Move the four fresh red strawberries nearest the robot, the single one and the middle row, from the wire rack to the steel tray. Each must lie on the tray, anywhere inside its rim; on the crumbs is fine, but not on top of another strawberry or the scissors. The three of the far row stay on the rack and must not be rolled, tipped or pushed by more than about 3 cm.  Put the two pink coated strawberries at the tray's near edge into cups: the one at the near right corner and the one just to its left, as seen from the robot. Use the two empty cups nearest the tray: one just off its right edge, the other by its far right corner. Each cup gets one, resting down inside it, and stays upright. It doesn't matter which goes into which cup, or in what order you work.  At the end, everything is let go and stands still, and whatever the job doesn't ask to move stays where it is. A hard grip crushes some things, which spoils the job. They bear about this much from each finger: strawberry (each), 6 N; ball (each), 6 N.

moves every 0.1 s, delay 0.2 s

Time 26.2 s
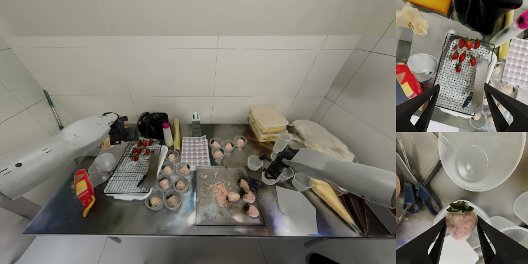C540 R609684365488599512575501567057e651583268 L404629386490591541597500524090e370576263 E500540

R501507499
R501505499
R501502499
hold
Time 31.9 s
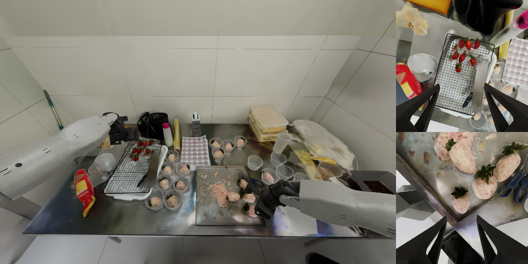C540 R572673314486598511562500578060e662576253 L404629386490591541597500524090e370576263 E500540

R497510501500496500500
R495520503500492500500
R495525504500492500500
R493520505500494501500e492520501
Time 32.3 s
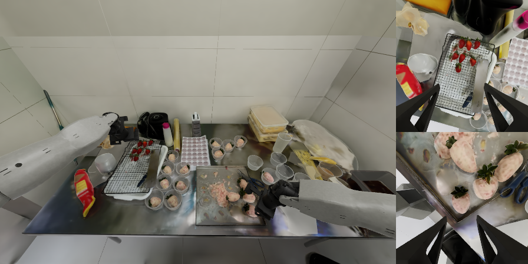C540 R573675314487599510559500580060e661576253 L404629386490591541597500524090e370576263 E500540

R494516505500496501500e494522496
R496515500e496520494
R500519493
R498516491
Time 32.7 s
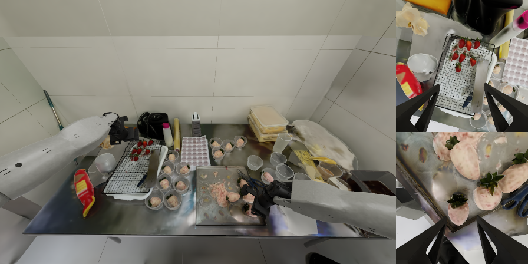C540 R570680317484598510553500585060e659580256 L404629386490591541597500524090e370576263 E500540

R497510498
R497506502
R498506502e497510497
R498507501e497510496
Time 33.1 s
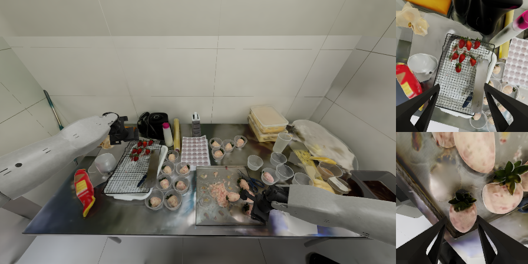C540 R571687314486599507553502585060e658585255 L404629386490591541597500524090e370576263 E500540

R498510496
R499508494
R499502498
hold
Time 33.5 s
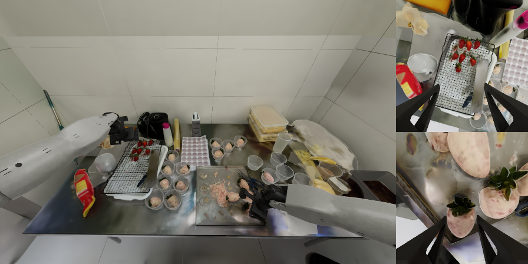C540 R570689316485599508553501585060e657587255 L404629386490591541597500524090e370576263 E500540

hold
hold
R499499501501499500493
R499499500501499500493
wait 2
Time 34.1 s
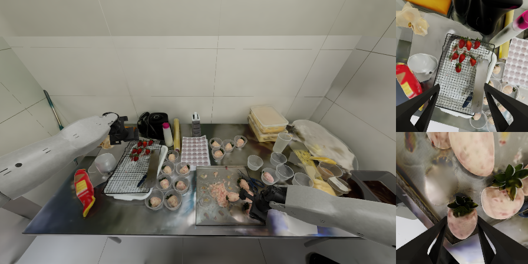C540 R570689316485599508553501585058e657588255 L404629386490591541597500524090e370576263 E500540

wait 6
R500499500500500500494
R500499500500500500494
hold
hold
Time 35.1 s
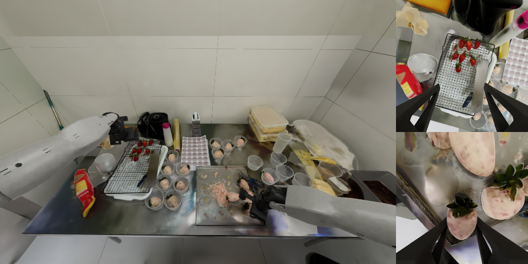C540 R570689316485599509552500585049e657588255 L404629386490591541597500524090e370576263 E500540

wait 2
R500484501
R501469501
R502454507
R508448518
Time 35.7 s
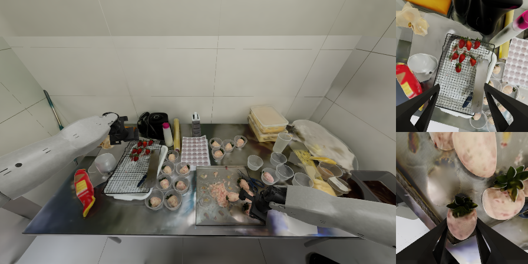C540 R569688315485599508552501586048e657587255 L404629386490591541597500524090e370576263 E500540

R511454532e504457520
R513459539e501463520
R514466548e498473519
R516475554e495485517
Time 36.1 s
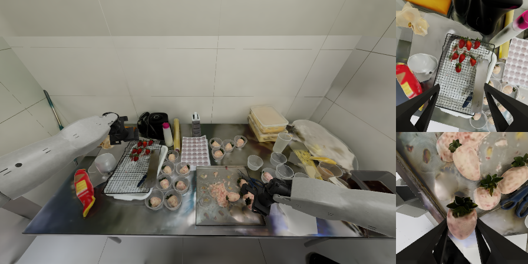C540 R570677318484598508551501586048e659579257 L404629386490591541597500524090e370576263 E500540

R518485556503502498500
R512493544
R509499532
R510500533e491509509
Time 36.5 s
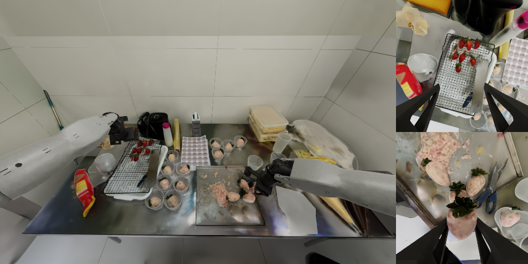C540 R577669337486598510553500585048e657574263 L404629386490591541597500524090e370576263 E500540

R511497538e490512509
R512498538
R512503533
R510500534
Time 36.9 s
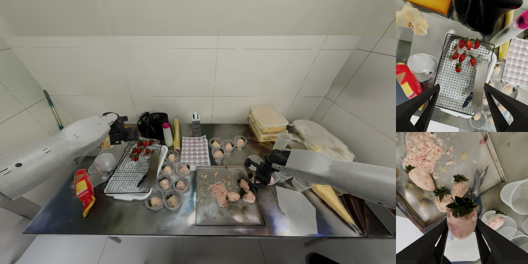C540 R581669349485599509553500585048e654576267 L404629386490591541597500524090e370576263 E500540

R509495538e486506515
R509493540e486508514
R509497538
R510503533
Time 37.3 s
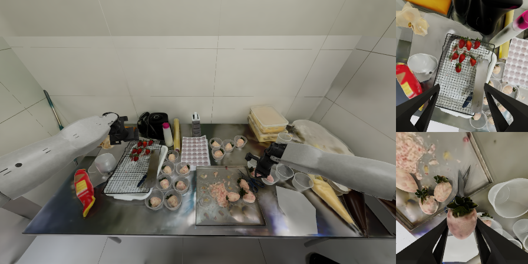C540 R586670362486599508553501585048e649577273 L404629386490591541597500524090e370576263 E500540

R510501534
R509497537
R505494526e487507509
R504492524e488509507
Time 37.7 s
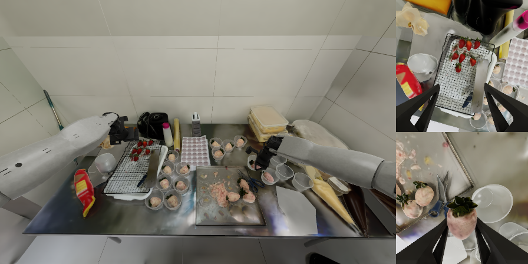C540 R590672374486599507553502585048e644578280 L404629386490591541597500524090e370576263 E500540

R503499518
R509506516
R504503511
R501498511
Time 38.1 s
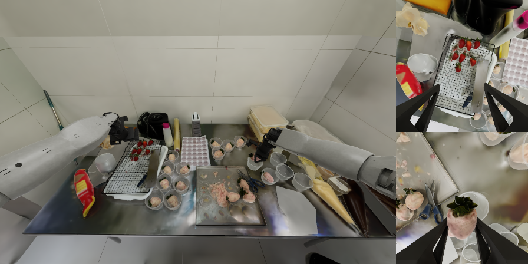C540 R593669384486599509553500585048e639580284 L404629386490591541597500524090e370576263 E500540

R501497511
R503496513
R503496511e493505504
R502496510e493506503
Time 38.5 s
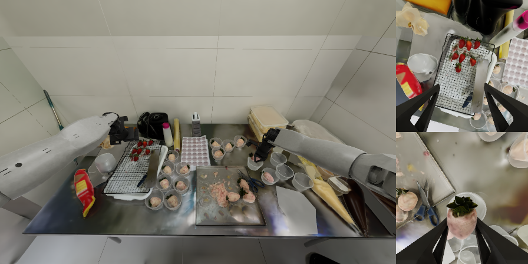C540 R594671387486599508553501585048e636581286 L404629386490591541597500524090e370576263 E500540

R502499508
R502502505
R502500505
R501499504
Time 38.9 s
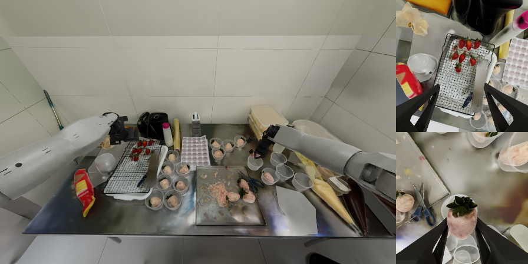C540 R595669392486599509553500585048e633582288 L404629386490591541597500524090e370576263 E500540

R500498502
hold
hold
hold
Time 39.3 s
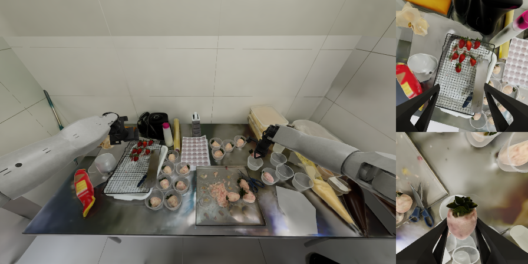C540 R595669392486599509553500585048e632583289 L404629386490591541597500524090e370576263 E500540

hold
R502510495
R503521490
R502519490
R501521492
R500518498
R501517501
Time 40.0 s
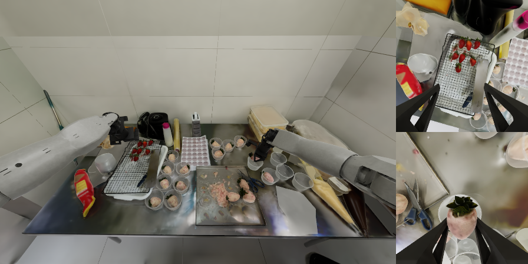C540 R596676389486599508553500585048e632585288 L404629386490591541597500524090e370576263 E500540

R498512501
R496510501
R498508501
R499507501
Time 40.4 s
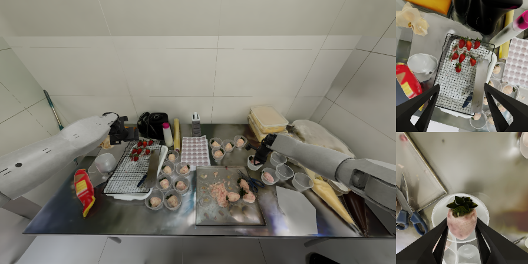C540 R597683389487599508552500585048e630588288 L404629386490591541597500524090e370576263 E500540

R499507501
R499507501
R499507500
R498505500
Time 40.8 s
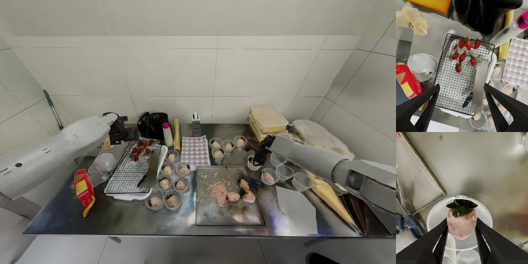C540 R597686389487599508552500585048e629590288 L404629386490591541597500524090e370576263 E500540

R499502501
hold
hold
hold
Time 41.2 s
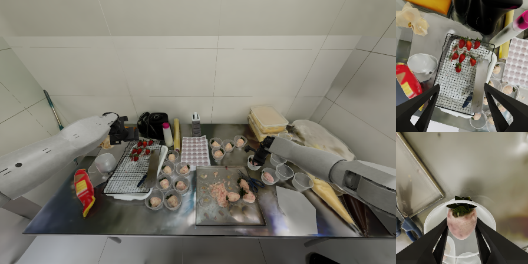C540 R596687390487599508552500585048e628591288 L404629386490591541597500524090e370576263 E500540

hold
R499499500500500501504 L497511499498503500460
L494523499497505500460
L491532498496506501470
L492537497496506500491e501499502
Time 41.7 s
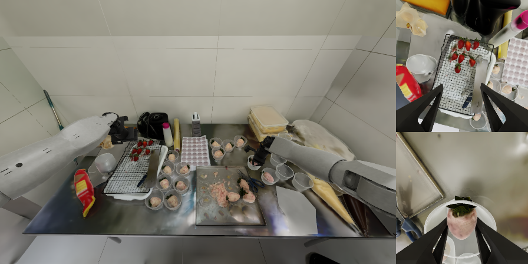C540 R596687390486599508552500585049e628591288 L403630386492591542598499522065e370577263 E500540

L493537497495507500500e501497503
L491531499496507500500
R500484499 L491522506498505500500
R500469499 L493525506498505499500
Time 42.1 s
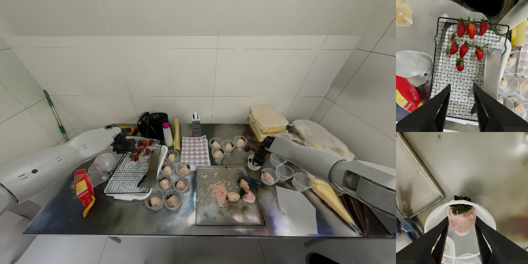C540 R596687390486599508552500585050e628591288 L400649383495594534599501512045e371578263 E500540

R500474500 L498519502498503500500
R506467505 L500516501e503496507
R505464502 L501517503e503495508
R503458499e516484494 L501518506
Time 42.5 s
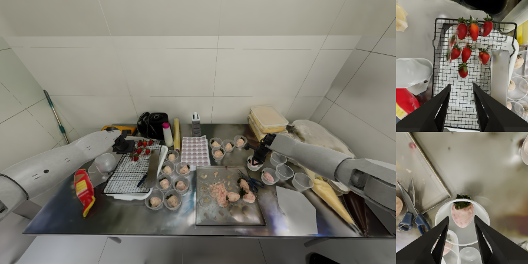C540 R594682389484599507551502586051e630588288 L397654387497594535600500508045e373580265 E500540

R504471501e510490496 L500502510
R504473496 L501498506
R503476489 L501497502
R502475486 L500497501e498488503
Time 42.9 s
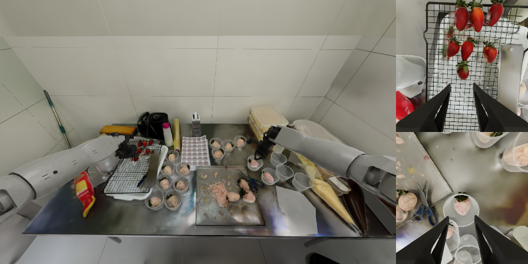C540 R594668390484598509552501585051e636583286 L397663386497595532600501507045e374580268 E500540

R505477491 L500497501e498486504
R505482496 L500492504
R503486495 L500492505
R502488493
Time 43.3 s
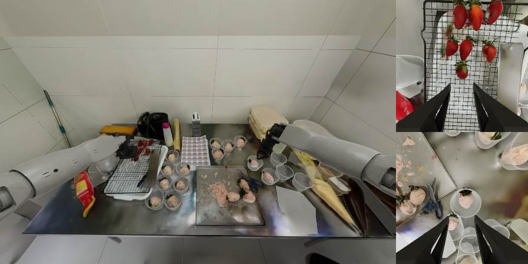C540 R595661385485598508552501585051e641580283 L398663386497595532600501506045e374578269 E500540

R500489493 L500504497
R503490494 L500503497e499490502
R503490495 Le499490502
R502490496 L499494503
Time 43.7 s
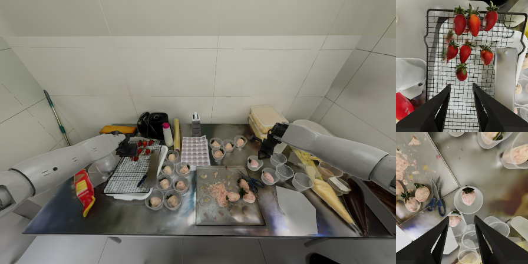C540 R595658382485599508552501586051e643578281 L398662387497594533600501507045e374577269 E500540

R502490496 L500493504
R501491497
R501493498 L500503497
R501495500e502492501 L499503497
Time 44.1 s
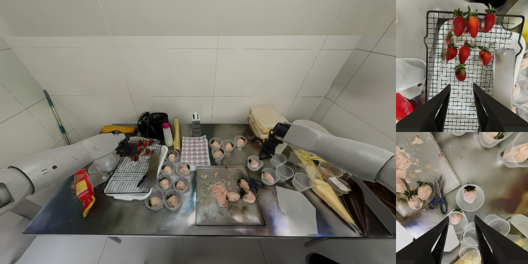C540 R595656380485599508552501586051e645577279 L398660388498594534600500507045e374575270 E500540

R501496501e501492502
R501493503
R501495502
R501497500
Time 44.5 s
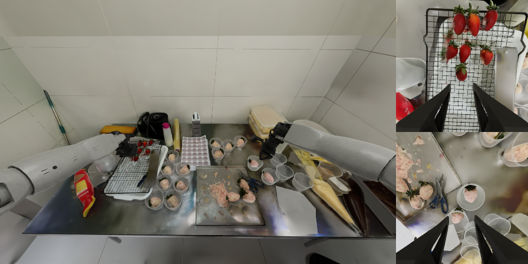C540 R595655379485599508552501585051e645575279 L398661387497594533600501507045e374575270 E500540

R501498500
hold
hold
hold
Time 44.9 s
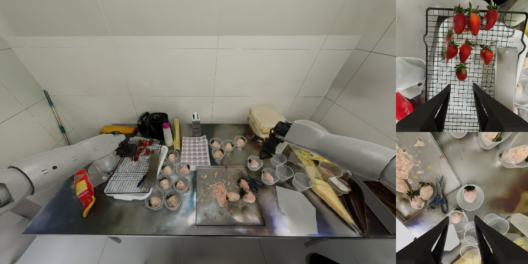C540 R595655380485598508552501585051e646575279 L398661387497594533600501507045e374575270 E500540

hold
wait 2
L500510503500495499500
L499518506500492499500
L497520507500491501500
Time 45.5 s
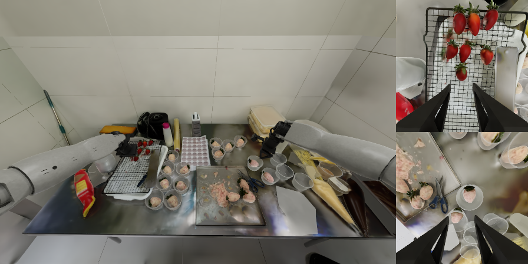C540 R595654380485598508552501585051e646575279 L398661388498594534600500508045e374575270 E500540

L504515503499496501500
L504511503
L501509504
L499509504
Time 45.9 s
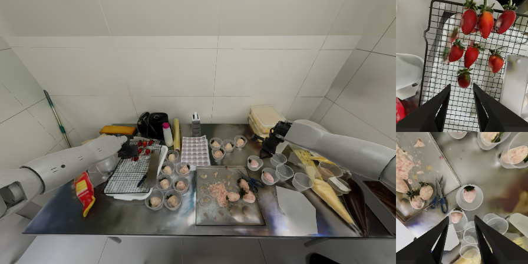C540 R595654380485598509552501585051e646575279 L397668389494594533599500517045e377578273 E500540

L500508504
L501508503
L501508502
L501508502
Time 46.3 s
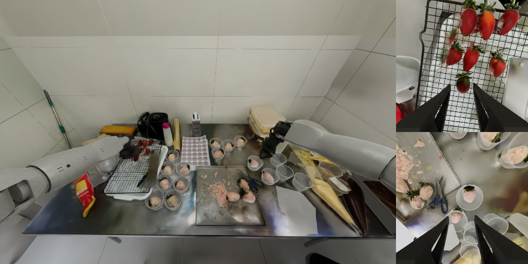C540 R595654380485598509552501585051e646575279 L396670391494594534598500517045e378579274 E500540

L501506503
L501504502
hold
hold
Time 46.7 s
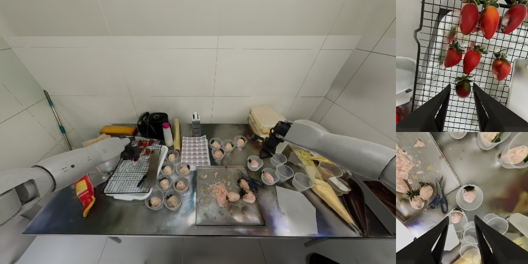C540 R595654380485598509552501585051e646575279 L396673392494594533598500517045e380581275 E500540

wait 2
L500500500500500500490
L500499500500500500490
L500499500500500500494
hold
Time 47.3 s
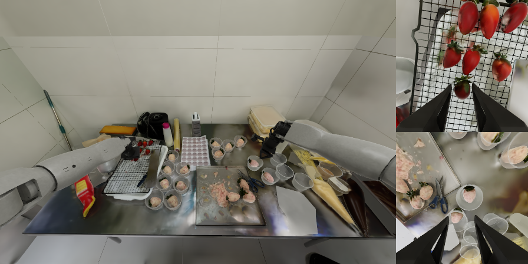C540 R595654380485598509552501585051e646575279 L397673392494594533599500517037e380581276 E500540

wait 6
L500499500500500500495
L500499500500500500495
hold
hold
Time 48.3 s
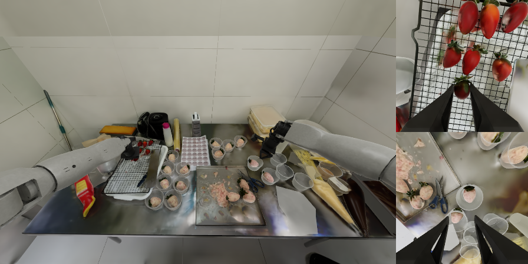C540 R595654380485598509552501585051e646575279 L397673392494594533599500517031e380581276 E500540

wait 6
L500490500
L501481500
L499476500
L498473500
L497479502
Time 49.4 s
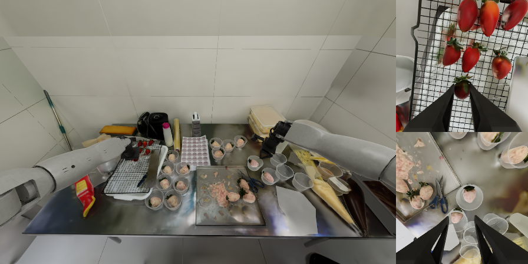C540 R595654380485598509552501585051e646575279 L397673391494594532599501517030e380581275 E500540

L499488502
L499496500
L500498500
L500498499
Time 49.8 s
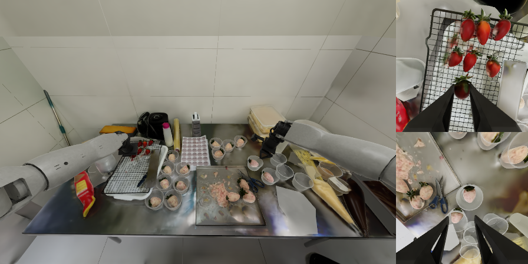C540 R595654380485598509552501585051e646575279 L396665393494594534598500517030e378578274 E500540

L500498499
L500498499
hold
hold
hold
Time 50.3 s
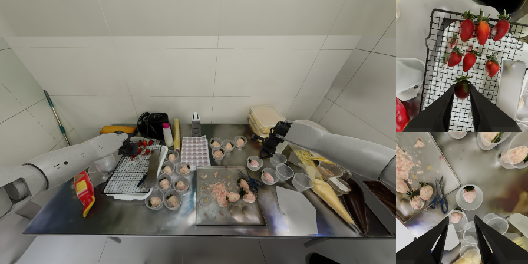C540 R595654380485598509552501585051e646575279 L397665393494594534599500517030e378578274 E500540

hold
L514499499500501500500
L527499497
L537499496501503499500
L540500497501504499500
L540501497500503499500
L539501497500502500500
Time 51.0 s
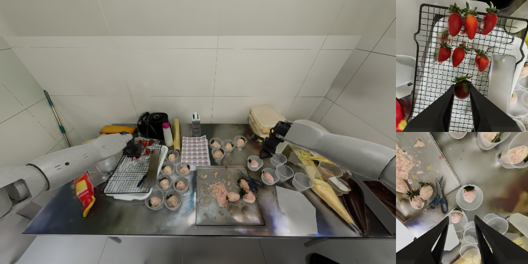C540 R595654380485598509552501585051e646575279 L405665390494594533599501515030e378578275 E500540

L540500497500503500500
L540499497500503499500
L539499497501503499500
L538499497
